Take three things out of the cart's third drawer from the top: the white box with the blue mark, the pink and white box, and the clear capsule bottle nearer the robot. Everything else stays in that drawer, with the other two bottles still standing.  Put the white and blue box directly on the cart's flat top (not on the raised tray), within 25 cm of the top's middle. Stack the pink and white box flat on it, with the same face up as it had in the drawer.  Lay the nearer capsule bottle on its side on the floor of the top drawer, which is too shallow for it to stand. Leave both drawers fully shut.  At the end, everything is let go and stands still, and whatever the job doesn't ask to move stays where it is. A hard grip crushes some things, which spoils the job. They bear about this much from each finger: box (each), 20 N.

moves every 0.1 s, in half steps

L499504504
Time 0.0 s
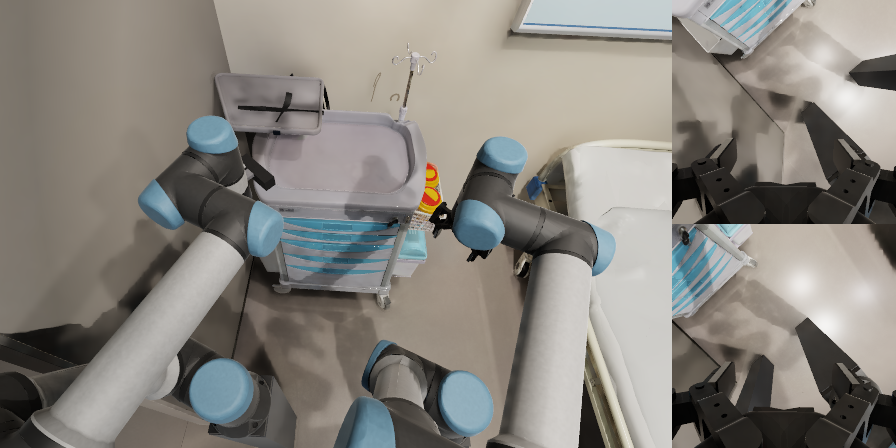C555 R576677358500600498571498430085 L453673367500600502571502430085

L498514514500500506500
L497530530497502516500
L496548547496502526500
L493564561496504532500
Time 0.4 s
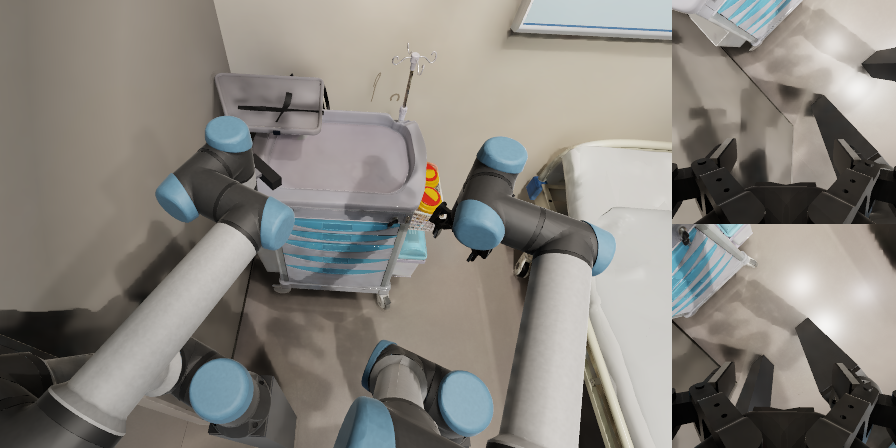C555 R576677358500600498571498430085 L452677372492600502570506429085

L494576573496504539500
L495590582496508547500
L498602592498510554500
L501608597501516557500
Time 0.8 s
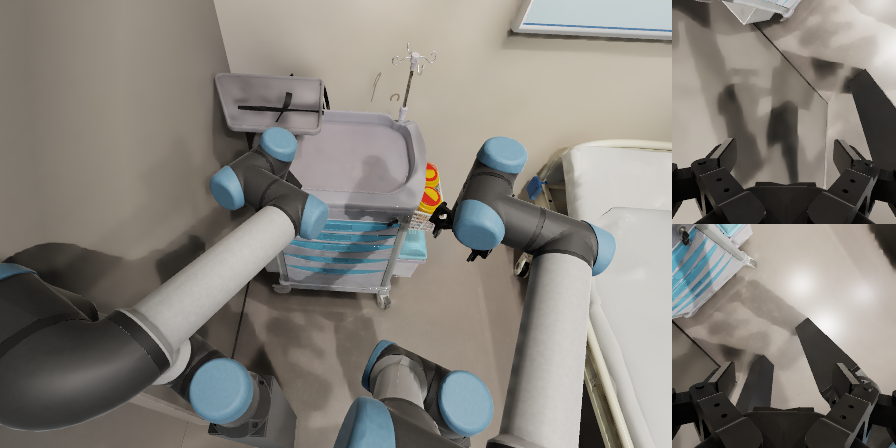C555 R576677358500600498571498430085 L451694389462592502561527426085

L506616600504520562500
L512620600505524564500
L521626599508528568500
L529628595511534566500
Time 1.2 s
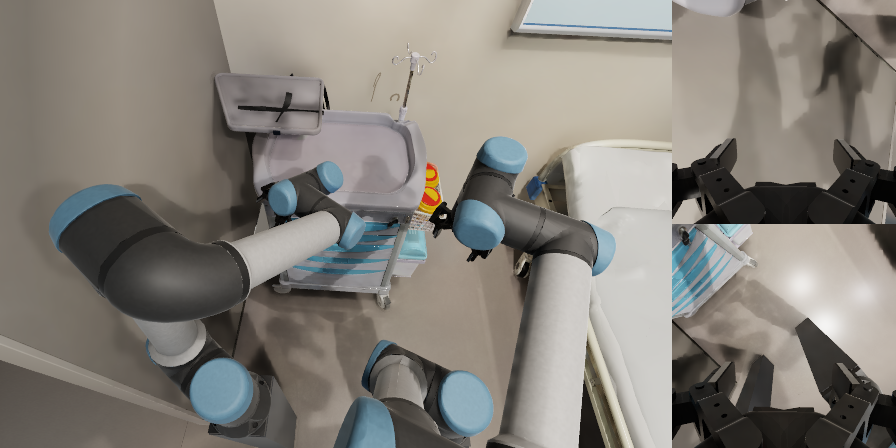C555 R576677358500600498571498430085 L454715407430570514534550420085

L541630590513540567500
L552632581513546565500
L563636572514552563500
L573638561513556559500
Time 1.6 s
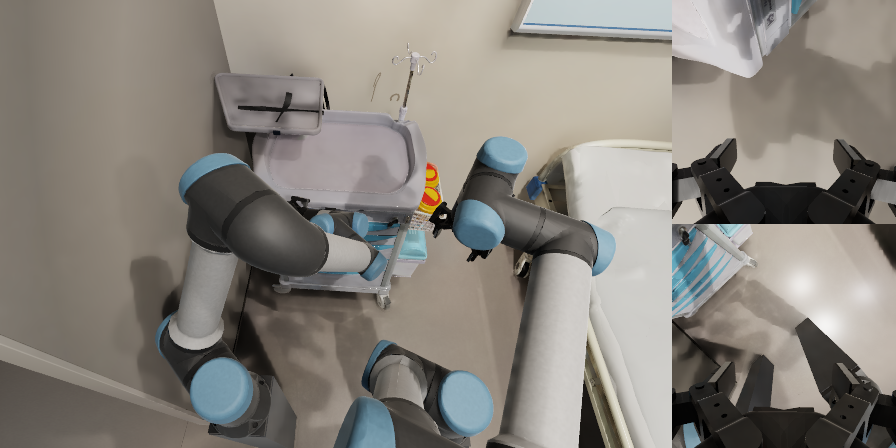C555 R576677358500600498571498430085 L462735421416540537494561421085

L580642546514560557500
L585642529513562552500
L588644513510564547500
L587642498508564540500
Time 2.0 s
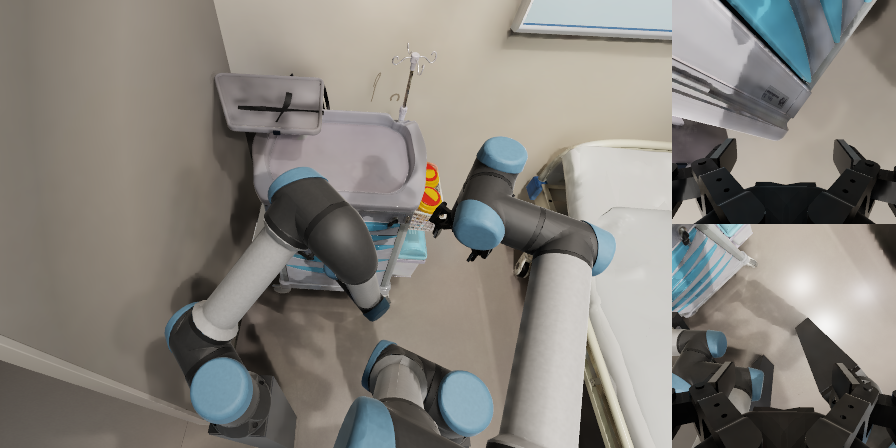C555 R576677358500600498571498430085 L479764428432507573442556441085

L583640484507564538500
L575636469504562533500
L563628459501558530500
L553618452499554525500
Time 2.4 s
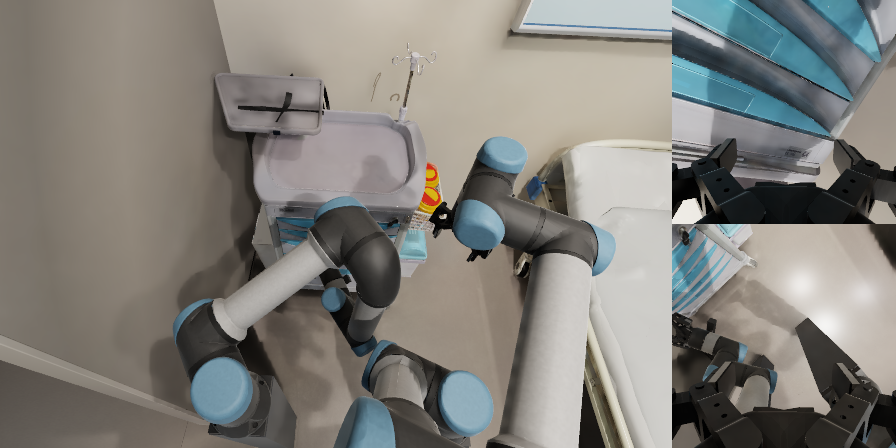C555 R576677358500600498571498430085 L492787423464494593415543470085

L543606451500548521500
L534592452498542518500
L522574457498532514500
L515554465496524511500
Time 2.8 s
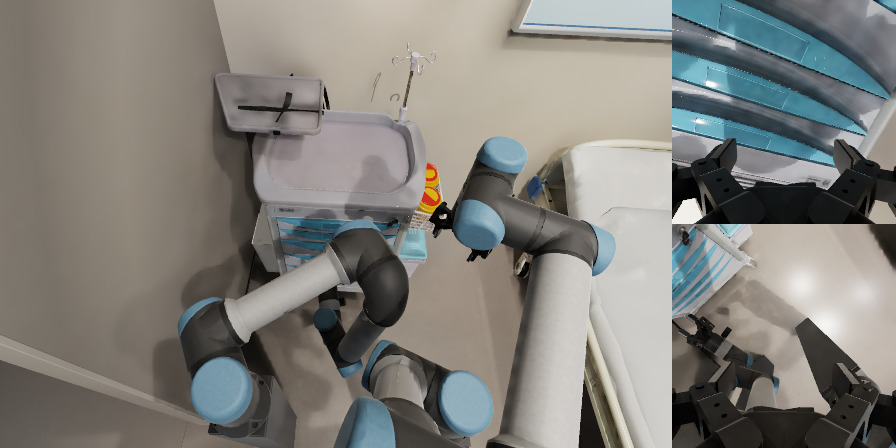C555 R576677358500600498571498430085 L499802415489492599406534492085

L508534475498514506500
L502516488499508504500
L497506495
L497502497
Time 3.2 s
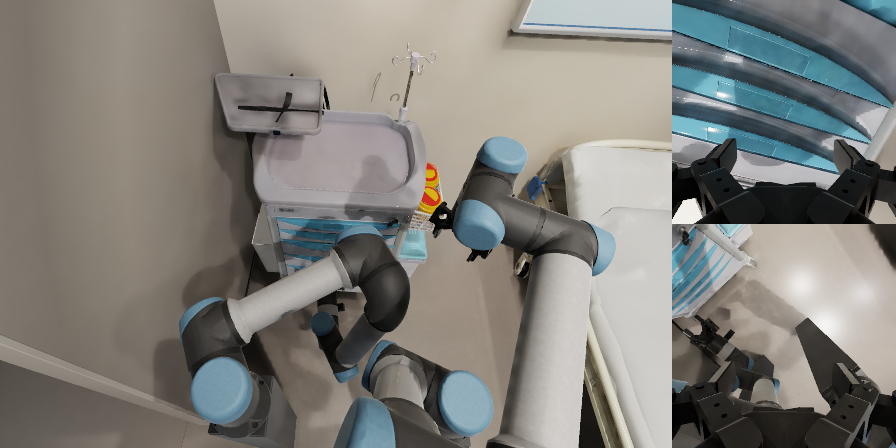C555 R576676358500600498571498430085 L500805413494493600405532496085

L497502497
L495502496
hold
hold
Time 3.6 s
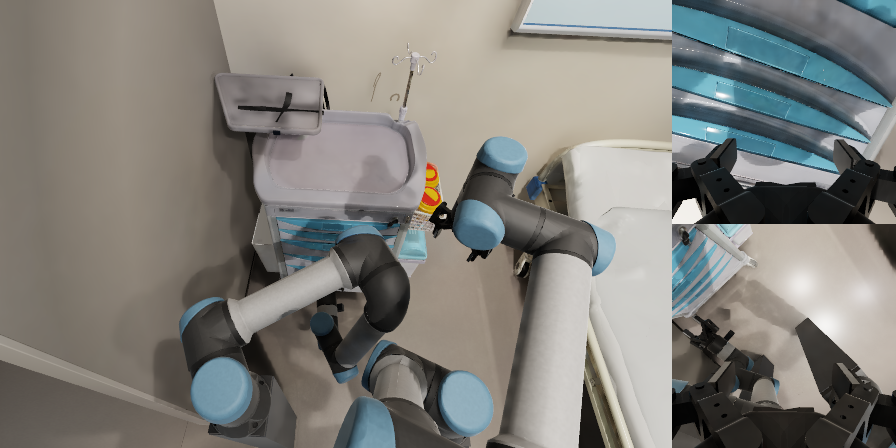C555 R576676358500600498571498430085 L499805413494493600405532496085

hold
hold
L505508504502502494500
L522526517506506481500
L540552533513510460500
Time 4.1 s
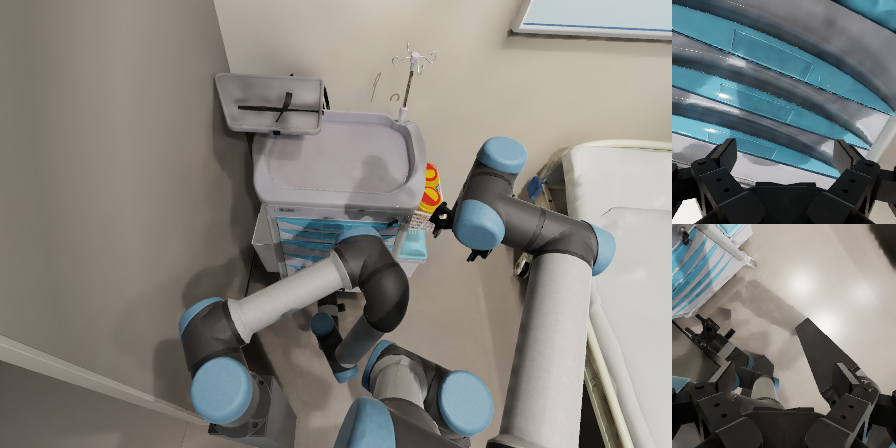C555 R576676358500600498571498430085 L502808415496491600408538499085

L554574548519516439500
L555586553526522424500
L548590555531528415500
L533586548534532412500
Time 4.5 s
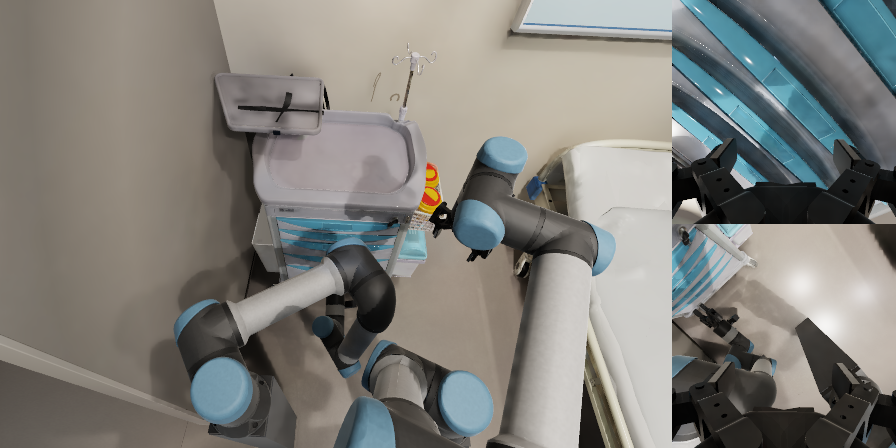C555 R576677358500600498571498430085 L510821423502478598430570517085

L515578538536536413500
L495564523538536420500
L481552509537536428500
L471538497533532441500
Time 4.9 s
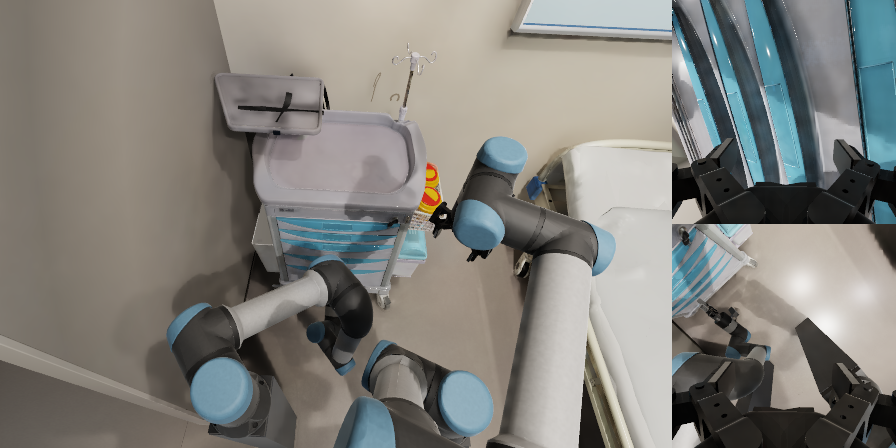C555 R576677358500600498571498430085 L511835427506452587485586549085

L471526491526526456500
L477514493517516474500
L488506498506506487500
L496500501
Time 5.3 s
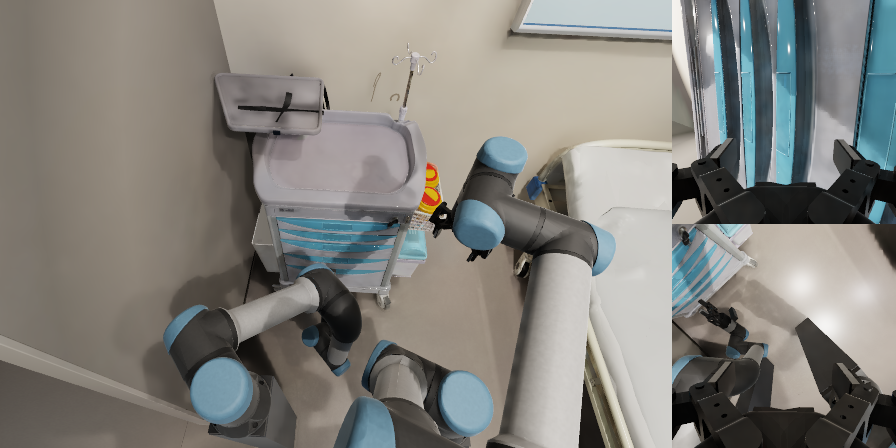C555 R576677358500600498571498430085 L508837426506443582503582557085

L497498503
L499496502
L501496503
L501496503
L501496503
L501498503
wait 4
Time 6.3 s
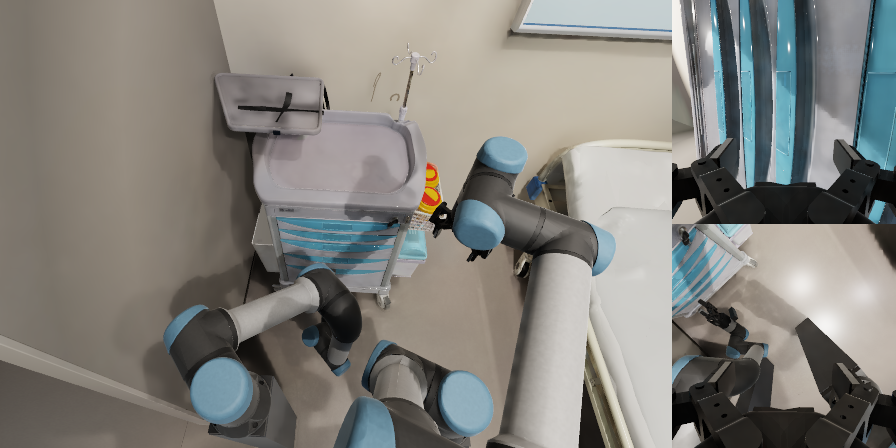C555 R576677358500600498571498430085 L508837426505443582504582557085

R494508505500508500500 L501494511500500500460
R488516511499516502500 L504490520500500500460
R484522516499522502500 L507484530500500500460
R484524516501522503500 L508486528500498500464
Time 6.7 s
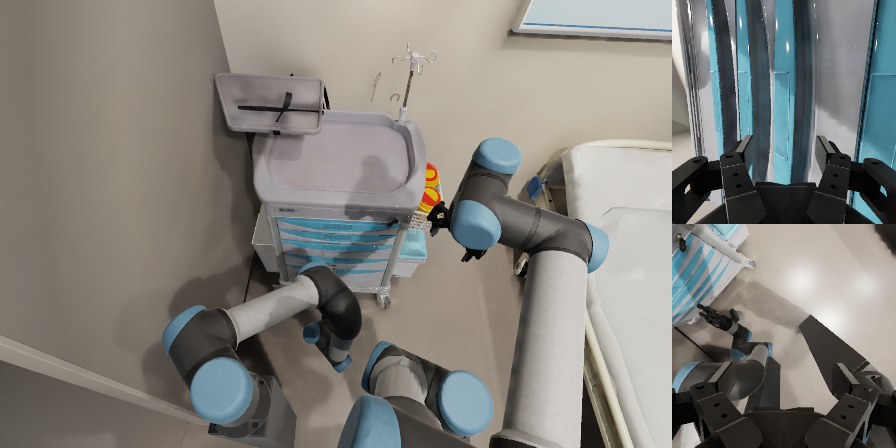C555 R574679360499600497564498424085 L509836429505443582504582557050

R485524514501522503500 L507484530502498501479
R485524514501522503500 L508486528502498501489
R483522515499522504500 L507484530
R483524515499524502500 L510484528
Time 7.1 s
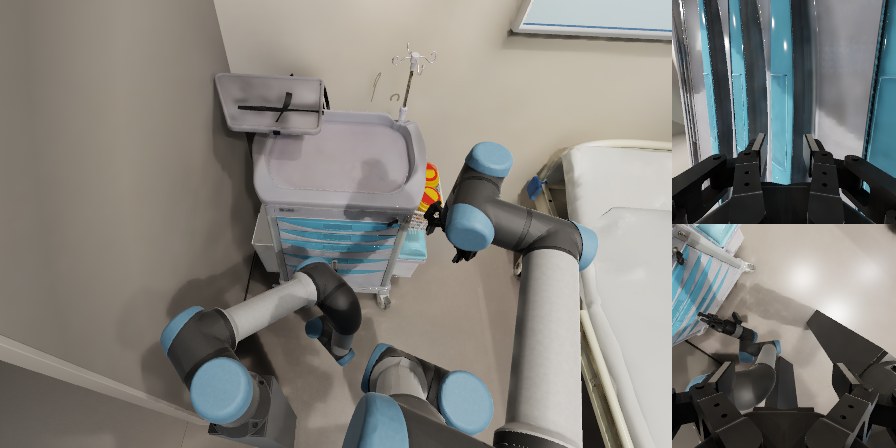C555 R571683362498600498553500415085 L510833434504443582503582557034

R483524515499524504500 L507482530
R484524516499522502500 L507482530
R482522517501522503500 L506482529
R483524515501522503500 L506482529
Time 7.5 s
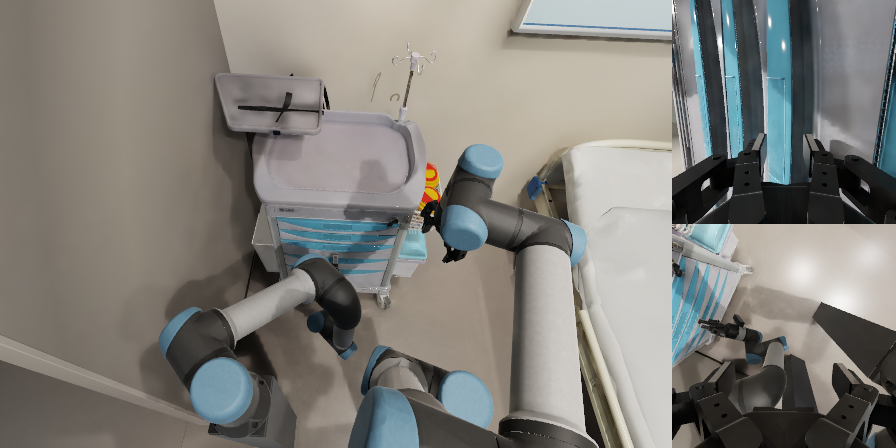C555 R568687365496600499540500409085 L511830439504443582503582557034

R483524515501524503500 L504480528
R484524516499522504500 L504478528
R483524515499522502500 L502480521
R483524515499522502500 L502484515
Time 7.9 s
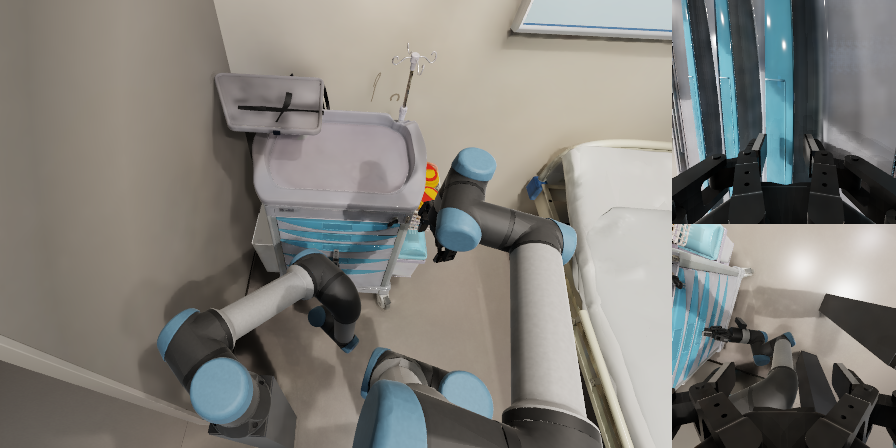C555 R566691368495600499527501404085 L511827443504442582503582557034

R483524515499522502500 L501488504
R484522516501522504500 L503490499
R485522514501520504500 L500494485
R485522514501520503500 L501496475
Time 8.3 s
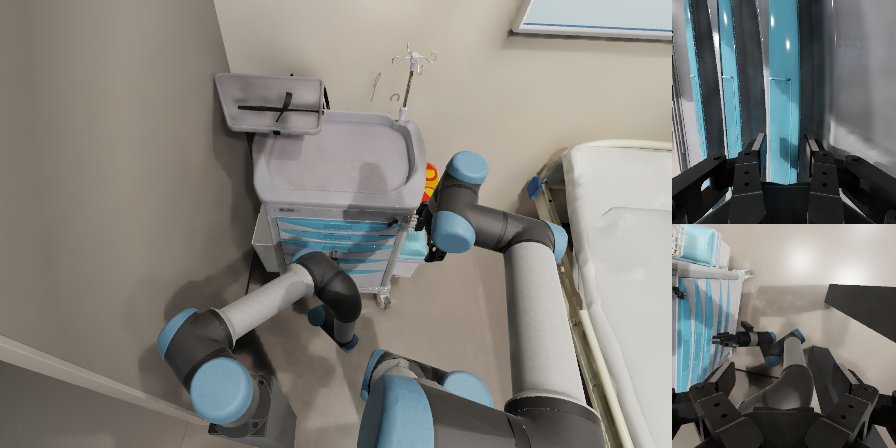C555 R563695370493600501514502401085 L511826443504443582503582557034

R485520514499518502500 L501498469
R486520512499520502500 L502498467
R486520512499520502500 L502498467
R486520512499520502500 L501498465
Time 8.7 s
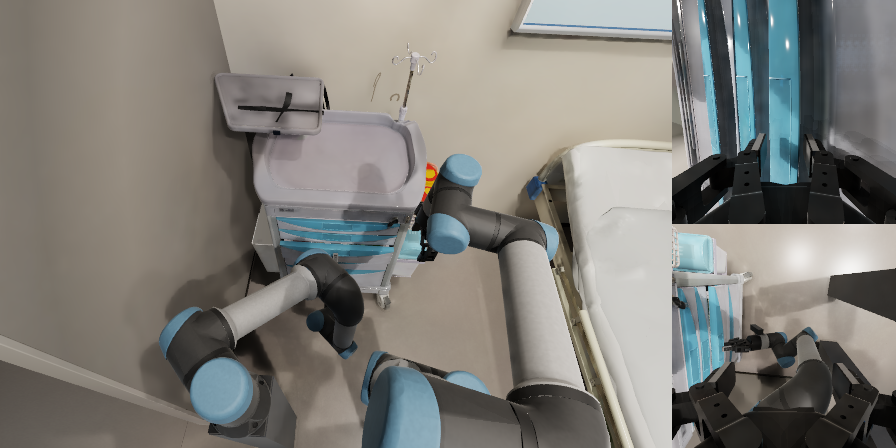C555 R561698372492600501501502400085 L510826437504443582502582557034

R485520514499518502500 L501498465
R486520512499518502500 L501498463
R486520512499518502500 L501498465
R486520512501518503500 L501498463
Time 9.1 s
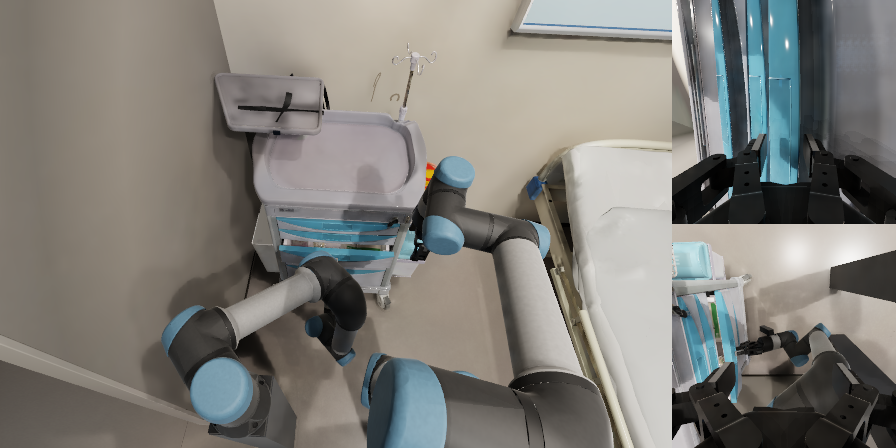C555 R559702375491600502490501401085 L510826432504443582502582557034

R485520514501518503500 L501498463
R486520512501518503500 L501498463
R486520512499518502500 L503498465
R484520512499518502500 L503498465
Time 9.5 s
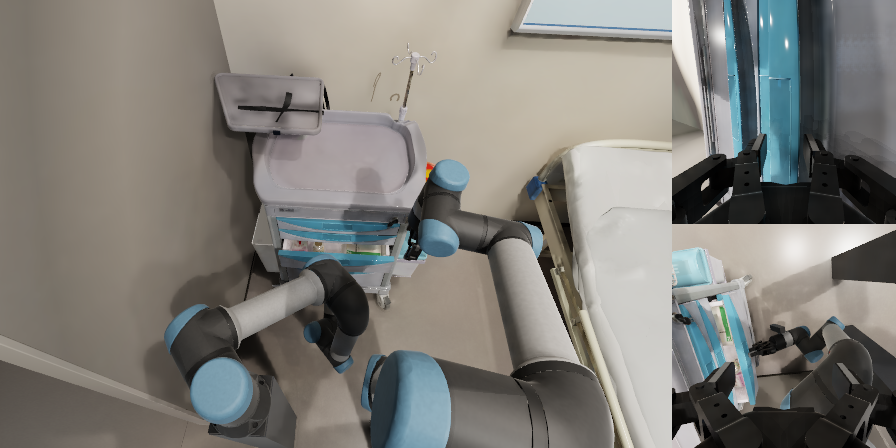C555 R557705377491599504480502402085 L510826427504443582502582557034

R484520512499518502500 L501498465
R486520512499518502500 L501498463
R486520512499518502500 L501498463
R486520512499518502500 L501498463
